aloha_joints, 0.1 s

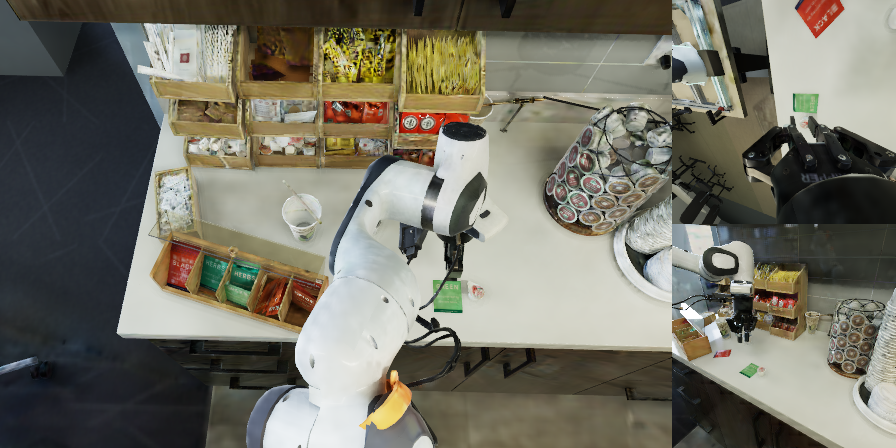R joints 61 32 -77 -105 19 100 67, 532 -78 146, -28 -13 -95, 96 -2 -28, 30. Camera 126 120 1112, 45 4 -89, 10 -100 1
[1.067, 0.559, -1.338, -1.840, 0.330, 1.739, 1.173, 0.34]

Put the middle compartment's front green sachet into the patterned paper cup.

[1.499, 0.423, -1.656, -2.111, 0.281, 1.918, 1.301, 0.34]
